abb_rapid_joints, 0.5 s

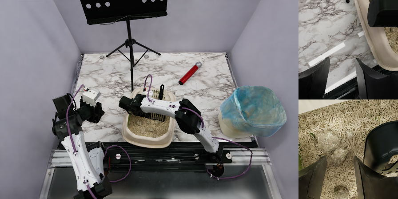R joints 64 131 109 -64 35 82, 258 76 36, 52 -20 -83, -33 -94 2, 51. L joints 24 40 59 -67 41 37, 179 288 235, 72 -39 -57, -47 -88 0, 47. Camera -161 42 950, 48 0 -88, 0 -100 0
T_ROB_R: MoveAbsJ [63.7,131.5,108.6,-63.9,35.3,81.9], vmax, fine, tool0;
T_ROB_R: g_MoveTo 50.6;
T_ROB_L: MoveAbsJ [24.2,40.4,58.5,-67.0,41.1,36.7], vmax, fine, tool0;
T_ROB_L: g_MoveTo 46.8;

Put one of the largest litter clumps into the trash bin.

T_ROB_R: MoveAbsJ [63.3,132.2,107.5,-61.8,35.3,81.4], vmax, fine, tool0;
T_ROB_R: g_MoveTo 51.2;
T_ROB_L: g_MoveTo 47.1;
